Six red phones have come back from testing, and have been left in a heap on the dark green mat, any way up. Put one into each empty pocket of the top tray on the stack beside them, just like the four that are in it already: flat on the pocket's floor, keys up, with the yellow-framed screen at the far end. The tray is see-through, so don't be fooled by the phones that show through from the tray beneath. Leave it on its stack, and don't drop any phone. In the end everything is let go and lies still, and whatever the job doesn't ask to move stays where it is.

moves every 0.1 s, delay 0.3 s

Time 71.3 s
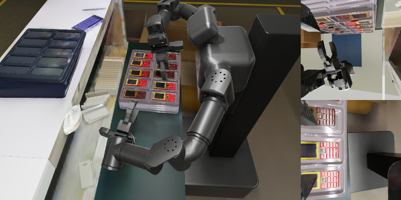C550 R527724484524597497488500401101e538662569 L485708421531495595501400495083e524671332

hold
hold
hold
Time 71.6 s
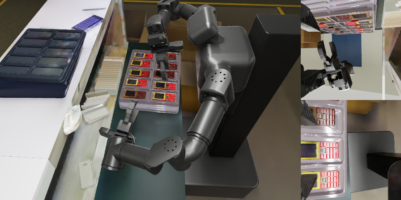C550 R527724484524597497488500401101e538662569 L485708421531495595501400495083e524671332

done
